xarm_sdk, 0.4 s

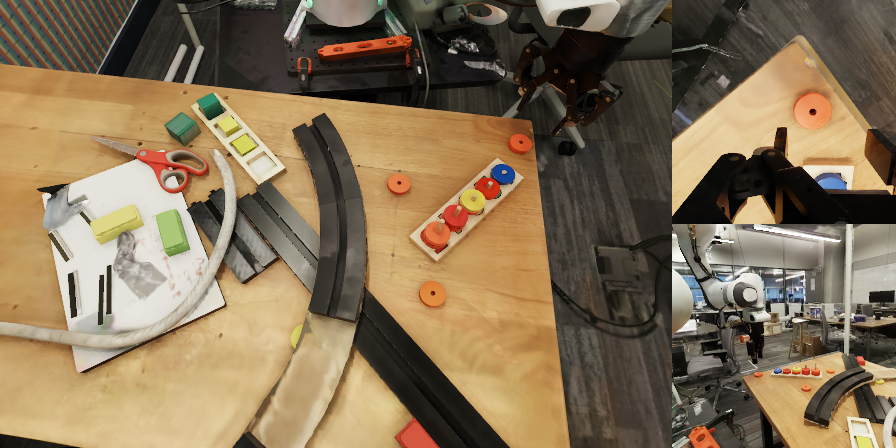R 401 278 76, 0 0 -100, 78 63 0, 56. Camera 805 -63 535, -45 3 -89, 5 100 0
arm.set_servo_cartesian([401.1, 278.5, 75.7, 179.9, 0.0, 128.9])
arm.set_gripper_position(573)

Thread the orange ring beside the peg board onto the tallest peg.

arm.set_servo_cartesian([399.1, 276.7, 72.5, 179.8, -0.1, 128.9])
arm.set_gripper_position(574)
